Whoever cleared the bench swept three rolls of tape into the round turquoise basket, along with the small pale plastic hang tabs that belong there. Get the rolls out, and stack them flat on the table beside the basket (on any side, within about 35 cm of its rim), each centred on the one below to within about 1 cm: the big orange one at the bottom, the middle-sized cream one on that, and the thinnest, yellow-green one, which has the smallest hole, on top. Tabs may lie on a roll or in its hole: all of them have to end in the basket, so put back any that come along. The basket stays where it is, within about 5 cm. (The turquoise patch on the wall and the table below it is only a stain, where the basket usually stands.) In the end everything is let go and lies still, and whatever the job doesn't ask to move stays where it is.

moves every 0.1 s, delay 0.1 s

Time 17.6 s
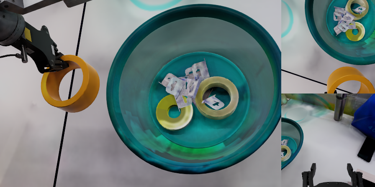C566 R562621293477558578596499529070e548625180 L419641317507600503527501404012e359539269

L483536498498499502490e489527510
L486537498498500503490e490531511
L491538498
L493537498498499502490
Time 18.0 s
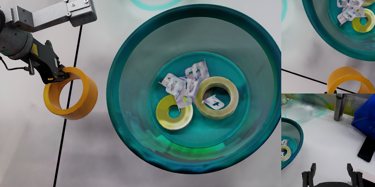C566 R562621293477558578596499529070e548625180 L413653317504600501527500404012e357546272

L495523499
L497520499e498518506
L498521501e497521506
L498523498499499501490
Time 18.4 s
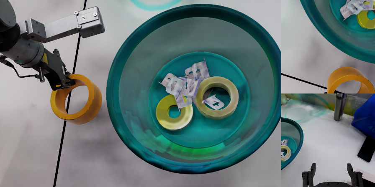C566 R562621293477558578596499529070e548625180 L412664317502600500528500404012e357553275

L499519499
L500515500
L499512500
L499510500
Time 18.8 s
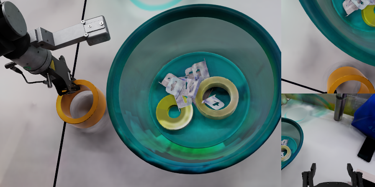C566 R562621293477558578596499529070e548625180 L411669316501600500529500404012e357557276

L499508500e499511502
L499508500e498511502
L500508500
L499508500
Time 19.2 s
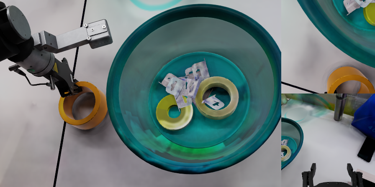C566 R562621293477558578596499529070e548625180 L411672316501600500528500404012e357560277

L500507501
L500505501
L500502501
hold
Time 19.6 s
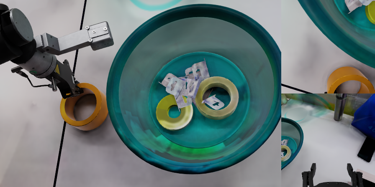C566 R562621293477558578596499529070e548625180 L411674316501600500529499404012e357561277

hold
L500501501500500501521
L500501501500500501521
L500501500500500501517
hold
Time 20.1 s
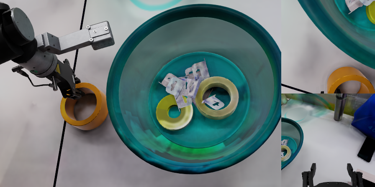C566 R562621293477558578596499529070e548625180 L411674317500600500529500404031e357561278

hold
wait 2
L500488500
L500476500
L506462502501502498500
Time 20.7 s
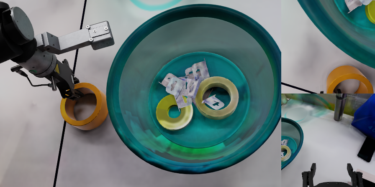C566 R562621293477558578596499529070e548625180 L411671316500600499529499404031e357560277

L511454502501504497500
L523455502501505496500
L533460503501505496500
L537473501501506497500
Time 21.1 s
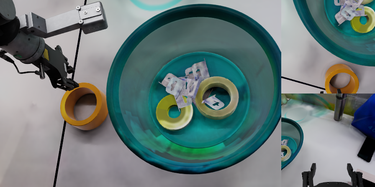C566 R562621293477558578596499529070e548625180 L419654316505600499523498403031e358551275

L536481502502506497500
L535486500501505497500
L522491500500503498500e517488504
L522495500500503498500e519488504
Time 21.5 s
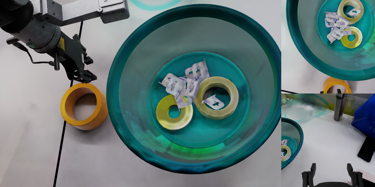C566 R562621293477558578596499529070e548625180 L431648316509600499517498401031e364548277

L527495503501504498500
L536494502501506497500
L524497500500504498500
L524500499500503498500
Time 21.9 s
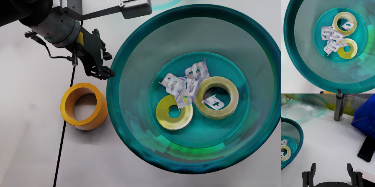C566 R562621293477558578596499529070e548625180 L442646316512599499511498401031e372546279

L531501500500504497500
L538500499500506496500e528497507
L523500499500504498500e520494503
L520502502501503499500
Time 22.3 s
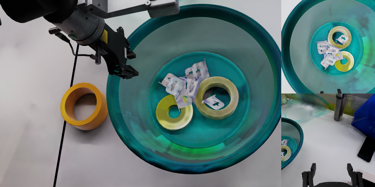C566 R562621293477558578596499529070e548625180 L454646315516599498505497400031e380546282

L529504502501504498500
L538506499500505497500
L524504499500503498500
L522506499500503498500
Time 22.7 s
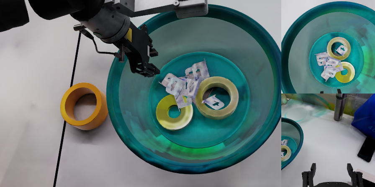C566 R562621293477558578596499529070e548625180 L466648315519598498500498400031e389548284

L529509500500504497500
L537512498500505497500
L522508499500503498500
L518510499500502498500
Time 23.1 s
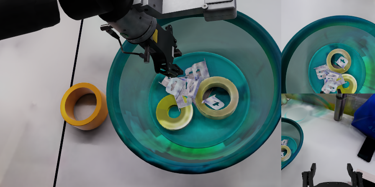C566 R562621293477558578596499529070e548625180 L476651315522598497495498400031e395552285

L518512501500502498500
L520513498500503499500
L516510499
L513509499500502499500e505517504
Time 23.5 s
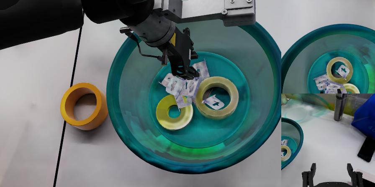C566 R562621293477558578596499529070e548625180 L484656314523597497492499400031e401557286

L507506500e499515504
L504506498
L503506501
L503507500
